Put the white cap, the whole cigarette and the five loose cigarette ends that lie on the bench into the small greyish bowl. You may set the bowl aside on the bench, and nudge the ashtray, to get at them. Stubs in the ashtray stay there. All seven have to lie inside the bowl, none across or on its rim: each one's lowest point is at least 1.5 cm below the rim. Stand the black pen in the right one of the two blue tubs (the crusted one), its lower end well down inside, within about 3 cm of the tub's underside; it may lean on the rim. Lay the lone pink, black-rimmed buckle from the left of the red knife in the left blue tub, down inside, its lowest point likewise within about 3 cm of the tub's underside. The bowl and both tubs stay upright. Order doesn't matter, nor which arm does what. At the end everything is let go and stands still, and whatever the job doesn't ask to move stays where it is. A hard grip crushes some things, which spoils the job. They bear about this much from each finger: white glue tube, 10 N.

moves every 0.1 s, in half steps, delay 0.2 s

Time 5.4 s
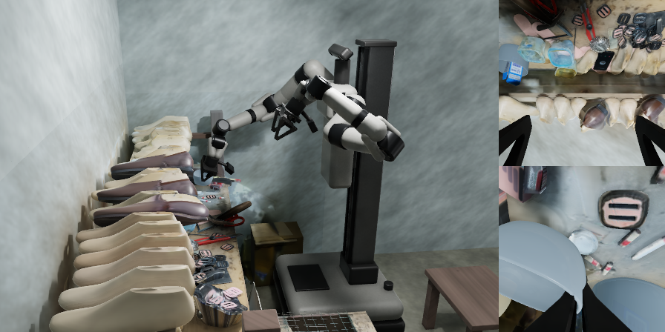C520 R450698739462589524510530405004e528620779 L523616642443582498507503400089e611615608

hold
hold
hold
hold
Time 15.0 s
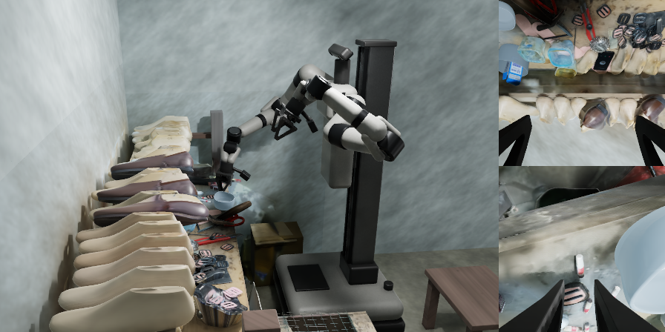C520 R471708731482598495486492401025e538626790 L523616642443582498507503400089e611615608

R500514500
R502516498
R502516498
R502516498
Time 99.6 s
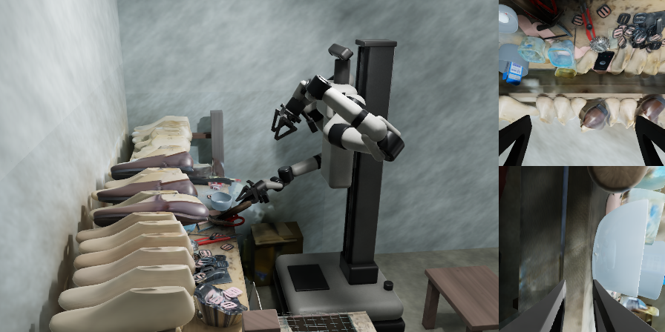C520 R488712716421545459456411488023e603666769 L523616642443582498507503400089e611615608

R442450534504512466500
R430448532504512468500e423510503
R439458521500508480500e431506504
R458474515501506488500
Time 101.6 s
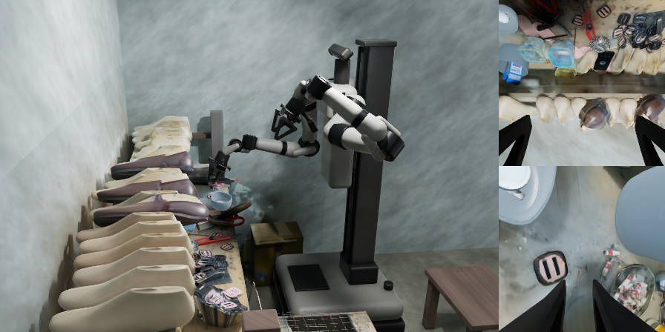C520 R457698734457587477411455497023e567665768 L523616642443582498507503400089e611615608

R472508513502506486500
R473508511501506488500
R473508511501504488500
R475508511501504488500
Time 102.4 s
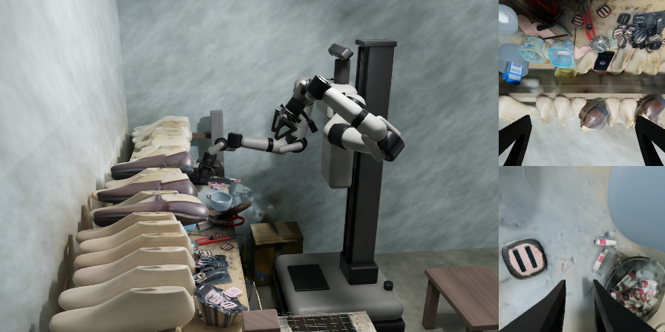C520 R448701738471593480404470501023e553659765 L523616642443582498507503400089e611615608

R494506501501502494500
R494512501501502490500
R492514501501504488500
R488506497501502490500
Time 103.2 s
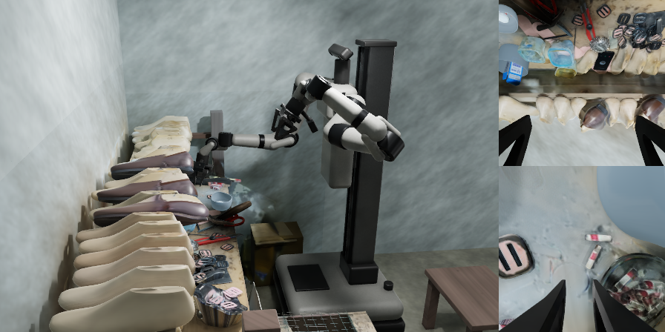C520 R443704739481596481402481505023e544653765 L523616642443582498507503400089e611615608

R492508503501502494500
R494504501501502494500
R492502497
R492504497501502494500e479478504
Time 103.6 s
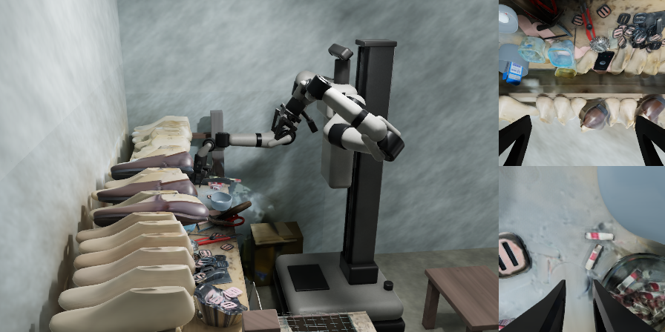C520 R442706740484597483401485506023e541650765 L523616642443582498507503400089e611615608

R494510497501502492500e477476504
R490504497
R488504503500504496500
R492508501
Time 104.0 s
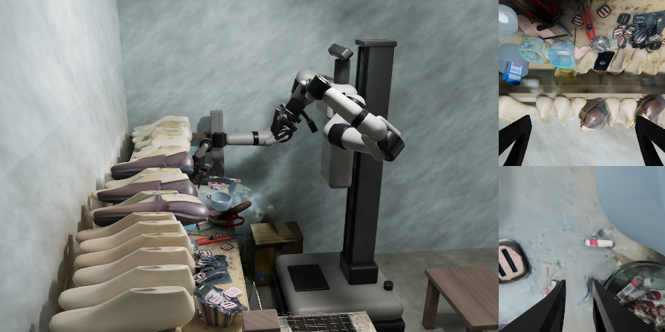C520 R441706739489598483401490507023e537647764 L523616642443582498507503400089e611615608

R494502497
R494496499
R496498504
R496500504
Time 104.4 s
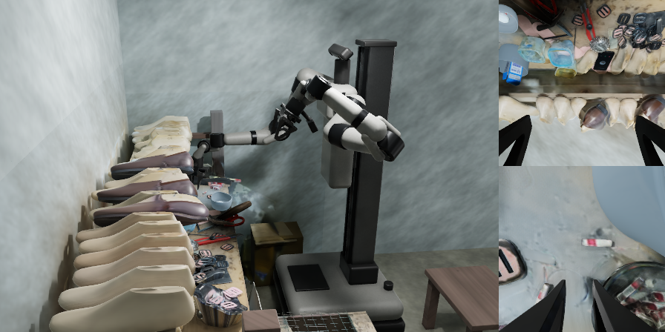C520 R441708739491598484401493508023e535645763 L523616642443582498507503400089e611615608

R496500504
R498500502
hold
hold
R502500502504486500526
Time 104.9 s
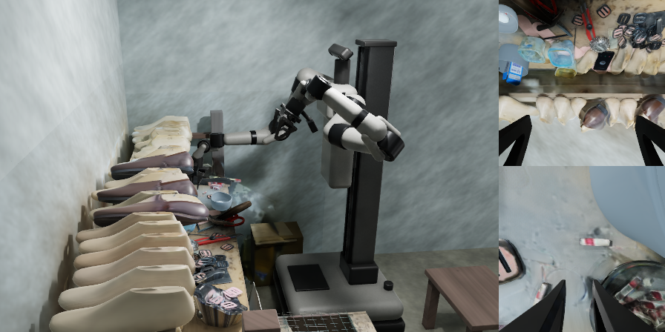C520 R440707739491598484401492508023e534644763 L523616642443582498507503400089e611615608

R506500505510472501526
R511498507512466501515
R517502510512466501500
R519502508512466501500
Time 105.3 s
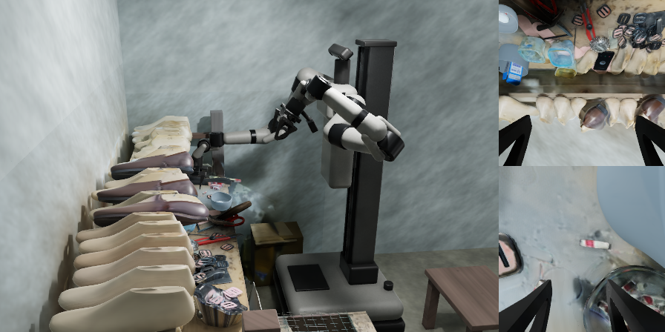C520 R440707739491599485401490495047e534644764 L523616642443582498507503400089e611615608

R519500506514464502500
R520500504514464502500e500480536
R517498508512464501500e498476536
R507494509508480503500
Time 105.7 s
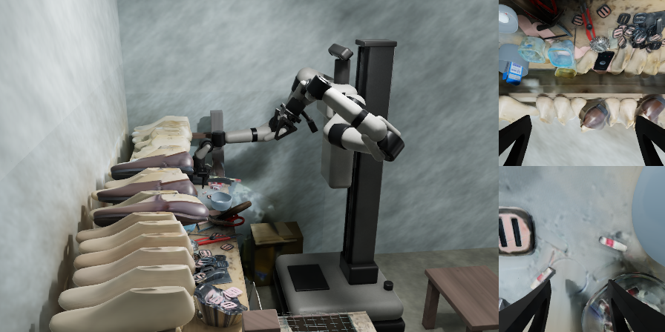C520 R443708741492599492405490470048e535642769 L523616642443582498507503400089e611615608

R507498509508482503500
R512500503510476503500
R512502501508478501500
R508498503508480503500
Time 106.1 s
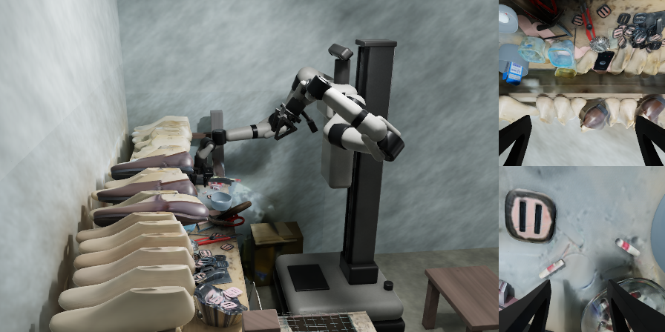C520 R445707742492600495411491456048e535639774 L523616642443582498507503400089e611615608

R508498505508478503500
R511502505510476503500e496480518
R508502505508484503500e494482513
R505498507508484501500
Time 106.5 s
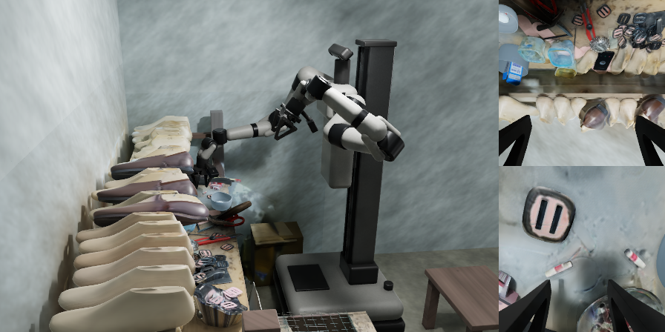C520 R448707742491600498420492441048e535638776 L523616642443582498507503400089e611615608

R507500507508482501500
R511504505508478501500
R512506503506484501500
R509504507508484501500
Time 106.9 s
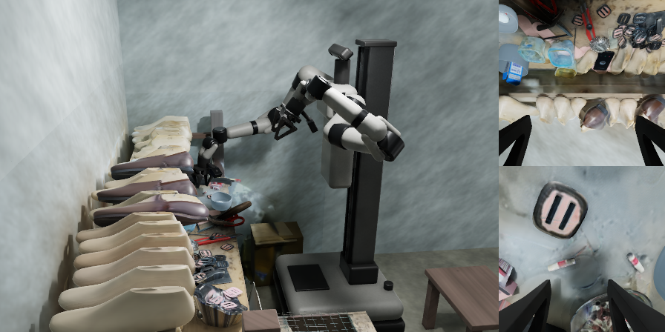C520 R448706742490599501428493431048e534635778 L523616642443582498507503400089e611615608

R509502507510480503500
R509502505510478503500
R507502507508484501500
R506500503508478503500
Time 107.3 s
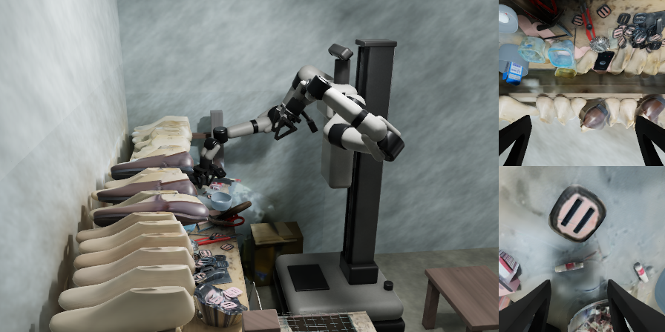C520 R450707743488599504437496423048e534633780 L523616642443582498507503400089e611615608

R506500503512468503500
R508504505510478501500
R503504506504494500500
R501504506
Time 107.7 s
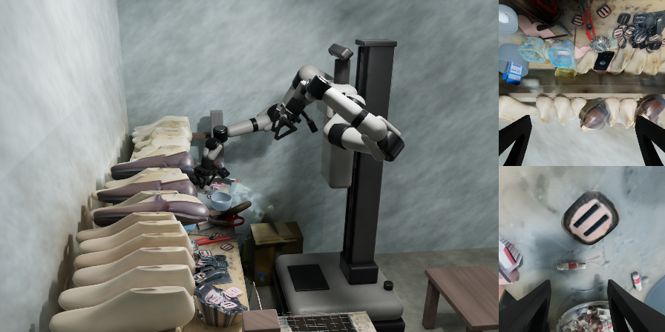C520 R451707743486599506450498414048e534632780 L523616642443582498507503400089e611615608

R501504506
R502504504
R502504504
R502504502
R502504502
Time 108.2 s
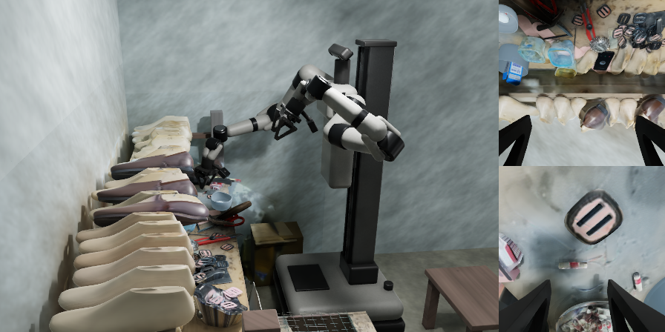C520 R451707743485599507452499412048e533631780 L523616642443582498507503400089e611615608

hold
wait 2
R502510504
R501520508
R501526506
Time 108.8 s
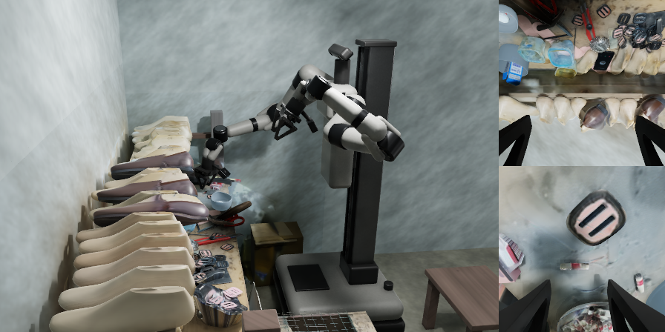C520 R451707744485599507452499412048e533631780 L523616642443582498507503400089e611615608

R498526500
R497522492
R499518490
R499512494
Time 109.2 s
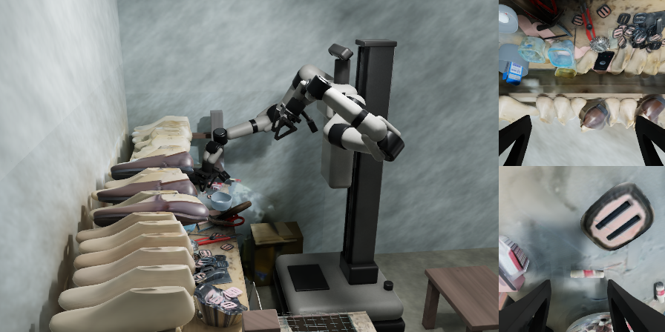C520 R451712747485598509452501412048e533632779 L523616642443582498507503400089e611615608

R498508496
R498506496498500500487
R496504496498502500487
R496502498500502500494
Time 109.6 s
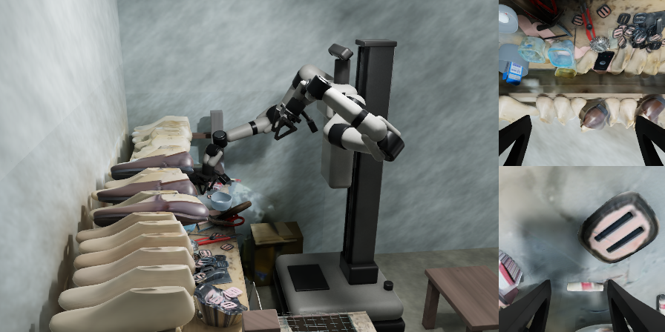C520 R451715747485599509452501412045e532632777 L523616642443582498507503400089e611615608

R498504500
R498504500500502500488
R500504500500502500488
R502504502500502500494
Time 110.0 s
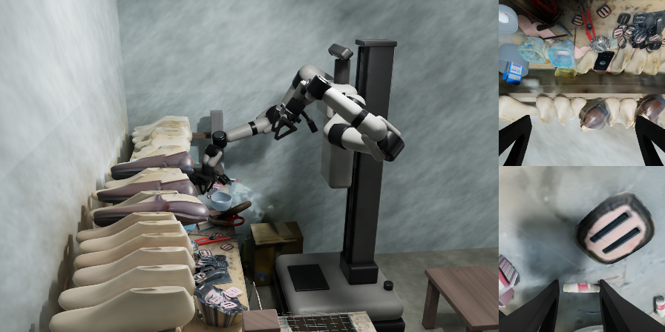C520 R451715746485599508453500412031e532633777 L523616642443582498507503400089e611615608

R502504502500502500495
R500502500500502500495
R500502500498502500495
R502490500500502500505
R504476498
R512460479492516495500
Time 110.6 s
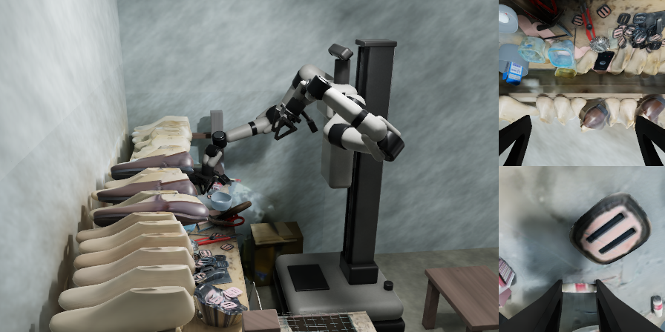C520 R450715745485598508453500412028e532633777 L523616642443582498507503400089e611615608

R523454460487528489500
R535446436483532486500
R541440424483532486500
R543436420485532488500
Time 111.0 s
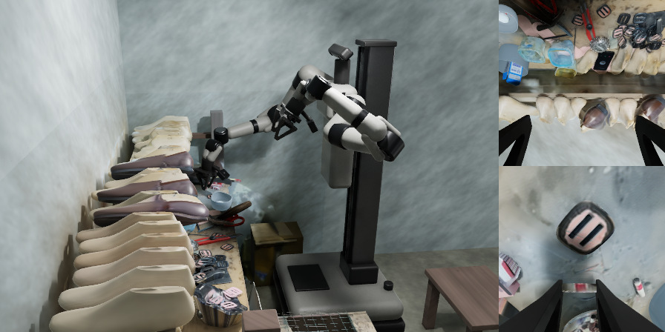C520 R453707740490599505441498419028e534633780 L523616642443582498507503400089e611615608

R545438421485532486500
R534468451489518489500e497486506
R516494482494504495500e493480507
R501500506
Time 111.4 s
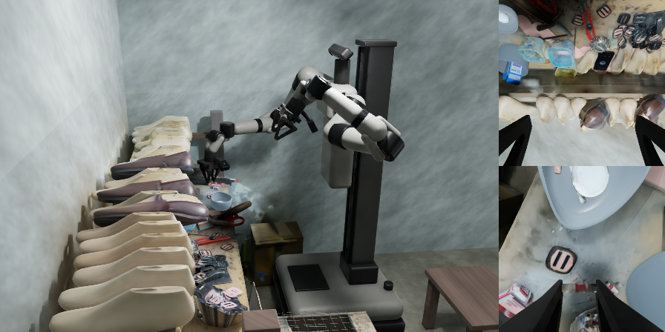C520 R460694725497600496425495435028e537636781 L523616642443582498507503400089e611615608

R495496509
R496496500
R496494498
hold
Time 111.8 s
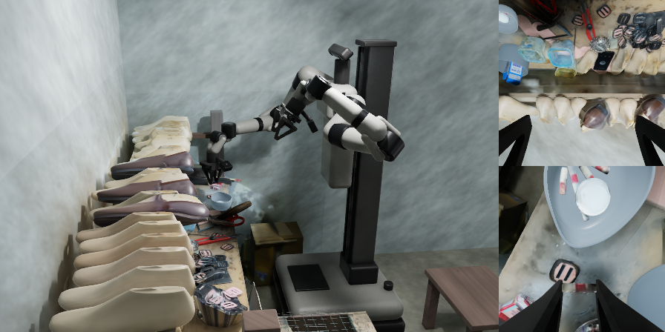C520 R462695724499600496425496434028e536634782 L523616642443582498507503400089e611615608

hold
hold
hold
R505502489498506498500
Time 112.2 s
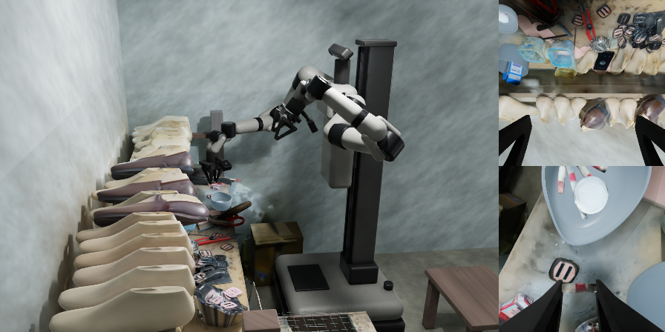C520 R462694724499600495424496435028e536634782 L523616642443582498507503400089e611615608

R510504479494512495500
R517504472495512493500
R515502474494506495500e490480501
R515504475496504496500e486472502
R510504479500506498500
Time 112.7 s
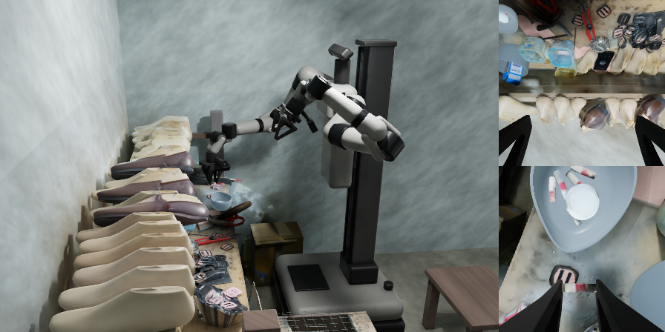C520 R462695722500600492419495442028e537635781 L523616642443582498507503400089e611615608

R510506485498508498500
R517508476498506496500
R522510468496506496500e493490493
R519508470e490484497
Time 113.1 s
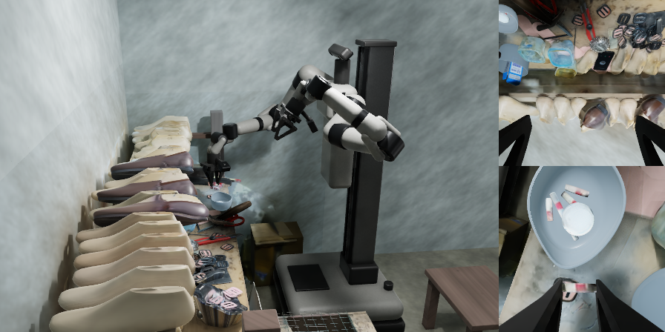C520 R464695718502599490416496446028e535632781 L523616642443582498507503400089e611615608

R510506481498502500500
R504508486500508500500
R513516477498506498500
R517518470496504496500
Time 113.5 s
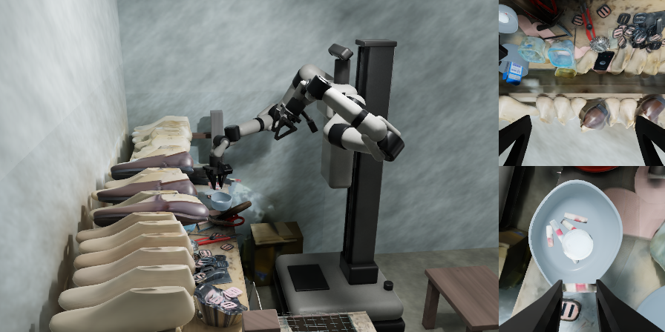C520 R468696712503599487414496449028e534631780 L523616642443582498507503400089e611615608

R521522472496504496500e493498487
R519522474498506496500e493496489
R512512485
R506510485498504498500
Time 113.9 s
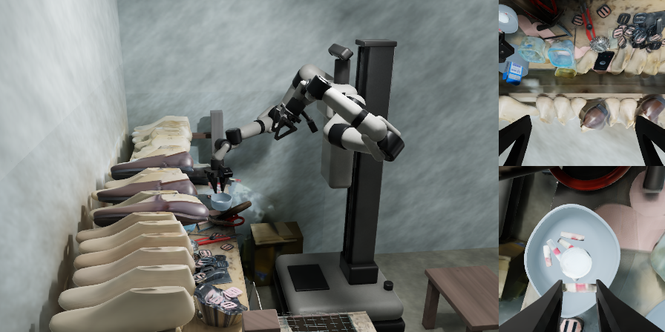C520 R470700708505599484411497455028e534633777 L523616642443582498507503400089e611615608

R508518485496508498500
R512524479496510498500
R516530480496508496500
R510520485496504496500
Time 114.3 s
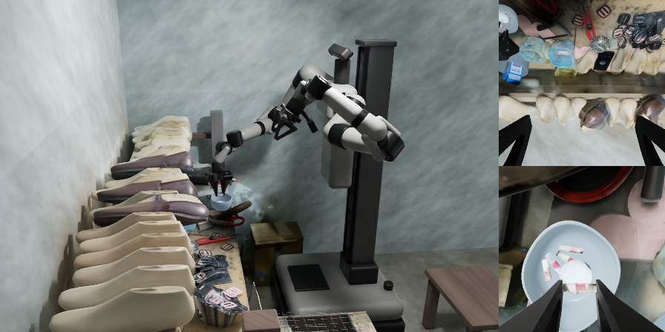C520 R471701705505598482409497460028e533634775 L523616642443582498507503400089e611615608

R507522491494510495500
R507528493493514493500
R507528495495514493500e505510492
R506522497496508496500
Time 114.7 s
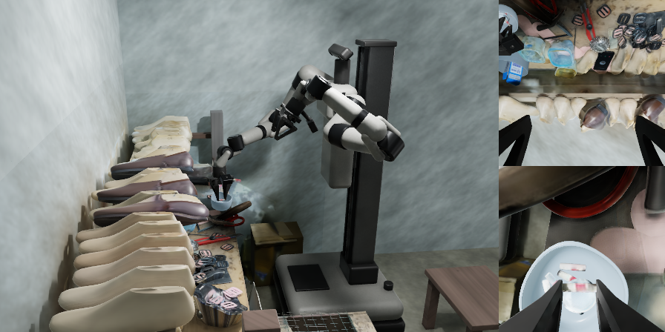C520 R473706702506597478406499466028e534637773 L523616642443582498507503400089e611615608

R504518496498504498500
R505514494
R507512495
R504508496500498500514
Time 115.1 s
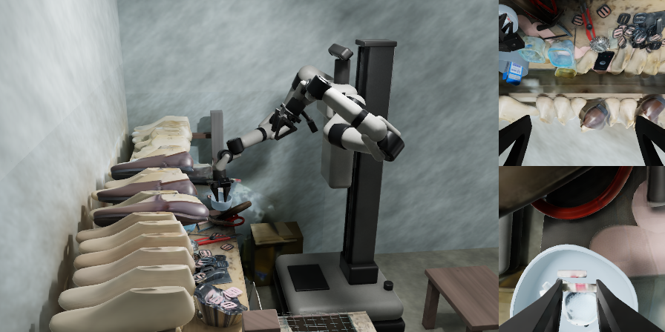C520 R472709702507597476404500472028e535638772 L523616642443582498507503400089e611615608

R504506496500498500508
R504504496
R504504496
R504504496
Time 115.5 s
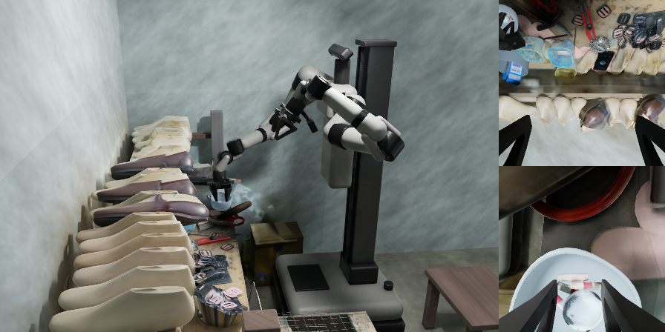C520 R473710702507597476404500472036e535639772 L523616642443582498507503400089e611615608

R502504498
hold
R500470502
R500440504
